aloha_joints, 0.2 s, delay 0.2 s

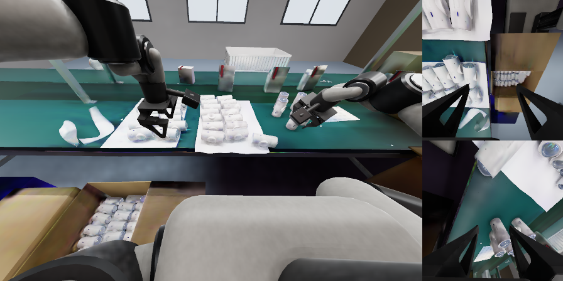R joints 29 87 72 -137 10 -5 -90, 446 -294 111, 35 1 -94, 80 51 30, 58. L joints -104 79 -82 -133 16 44 -79, 355 200 153, 3 1 -100, -100 1 -3, 89. Torso joints 400. Base. Camera 62 61 390, 69 -1 -72, 0 -100 2
[-1.812, 1.373, -1.432, -2.316, 0.272, 0.765, -1.383, 0.99, 0.511, 1.521, 1.261, -2.400, 0.171, -0.080, -1.574, 0.64, 0.400, 0.000, 0.000, 0.000]

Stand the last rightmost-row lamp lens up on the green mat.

[-1.812, 1.373, -1.432, -2.316, 0.272, 0.765, -1.383, 0.99, 0.624, 1.572, 1.436, -2.409, 0.393, 0.192, -1.592, 0.64, 0.400, 0.000, 0.000, 0.000]
